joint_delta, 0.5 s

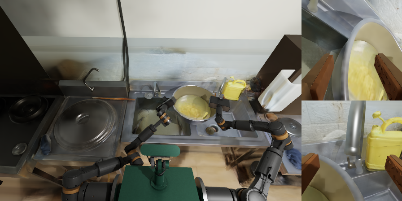R joints 31 51 129 90 -4 -63 -44, 713 -488 481, 93 -31 -18, -31 -95 0, 55. L joints -155 -136 127 -61 33 70 -82, 664 -92 457, 80 -30 -52, 16 -73 66, 36. Camera -107 23 1381, 64 3 -77, 4 -100 -1

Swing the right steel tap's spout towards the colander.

R490506504471497519505499 L500500500500500500500501
